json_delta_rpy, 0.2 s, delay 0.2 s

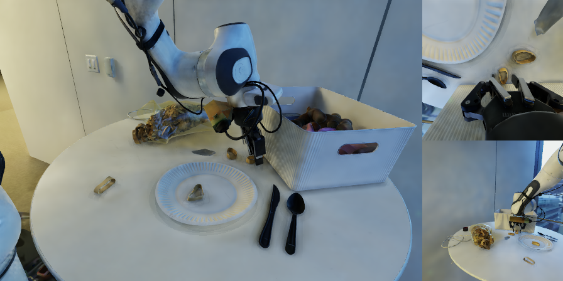R 530 -255 17, 15 -24 -96, 84 55 0, 52. Camera -62 -355 346, 83 33 -44, 39 -92 4

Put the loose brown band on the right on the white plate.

{"arm": {"position": {"x": -1.3, "y": 0.6, "z": 0.9}, "rotation": {"roll": 0.4, "pitch": 0.2, "yaw": 0.0}, "grip": 0.14}}
